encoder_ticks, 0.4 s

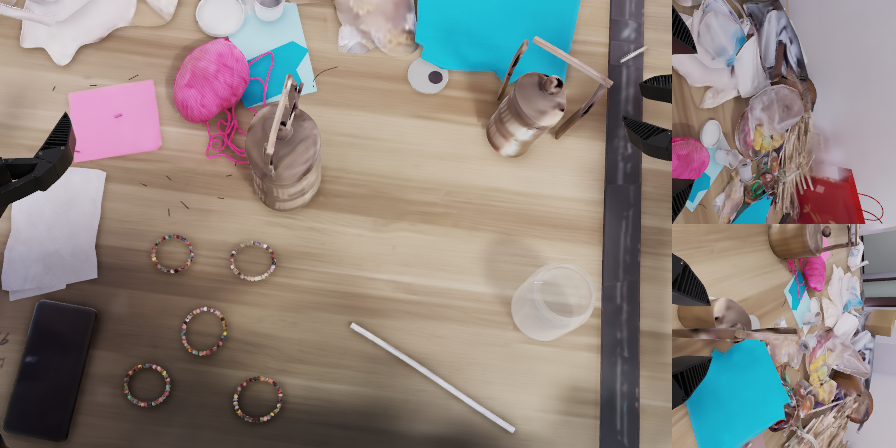R joints -34 -41 1 -79 -7 22 84, 570 -319 180, 39 79 -47, 91 -41 7, 41. L joints -2 11 28 -147 -2 69 -46, 478 333 232, 93 -26 -26, -27 -96 -2, 94. Camera 147 -30 974, 29 4 -96, 13 -99 0
1662,1586,2064,1148,1966,2293,3000,41,2030,2169,2367,376,2023,2831,1525,94

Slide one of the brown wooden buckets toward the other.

1608,1599,2109,1218,1981,2246,3030,40,2030,2169,2367,376,2023,2831,1525,94
